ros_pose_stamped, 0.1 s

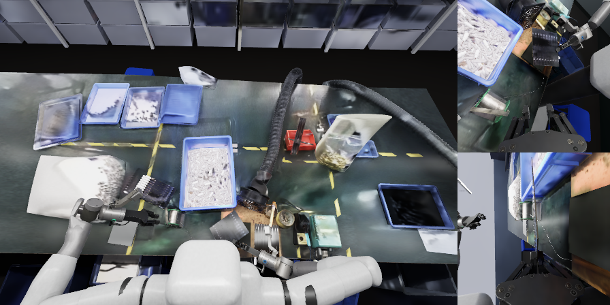R 182 -63 117, 43 87 -23, 4 -28 -96, 2. L 255 288 257, -1 -81 -59, -76 -38 53, 30. Camera 79 -34 1234, 47 0 -88, 2 -100 0
right_pose: {position: {x: 0.1816, y: -0.0633, z: 0.1169}, orientation: {x: -0.776, y: 0.116, z: -0.188, w: 0.591}}
right_gripper: {position: 0.0021}
left_pose: {position: {x: 0.2547, y: 0.2877, z: 0.2575}, orientation: {x: 0.809, y: -0.372, z: 0.187, w: 0.415}}
left_gripper: {position: 0.0296}

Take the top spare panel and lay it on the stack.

right_pose: {position: {x: 0.1774, y: -0.0675, z: 0.1061}, orientation: {x: -0.759, y: 0.195, z: -0.199, w: 0.589}}
right_gripper: {position: 0.0000}
left_pose: {position: {x: 0.2546, y: 0.2875, z: 0.2573}, orientation: {x: 0.809, y: -0.371, z: 0.186, w: 0.415}}
left_gripper: {position: 0.0301}
